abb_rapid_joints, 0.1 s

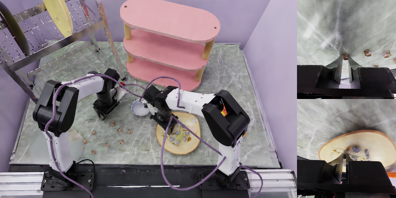R joints 44 109 69 -51 0 1, 210 -100 25, 0 -1 -100, 69 -73 1, 8. L joints -23 112 71 -50 -1 20, 288 200 15, -1 1 -100, -68 -73 0, 16. Camera -174 7 947, 51 -2 -86, -1 -100 1
T_ROB_R: MoveAbsJ [43.8,108.7,68.7,-50.7,0.3,0.7], vmax, fine, tool0;
T_ROB_R: g_MoveTo 8.2;
T_ROB_L: MoveAbsJ [-23.1,111.8,70.8,-49.6,-0.7,20.2], vmax, fine, tool0;
T_ROB_L: g_MoveTo 16.4;

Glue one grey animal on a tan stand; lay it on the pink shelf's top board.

T_ROB_R: MoveAbsJ [43.7,108.4,69.1,-51.5,0.2,0.7], vmax, fine, tool0;
T_ROB_R: g_MoveTo 0.4;
T_ROB_L: g_MoveTo 6.8;
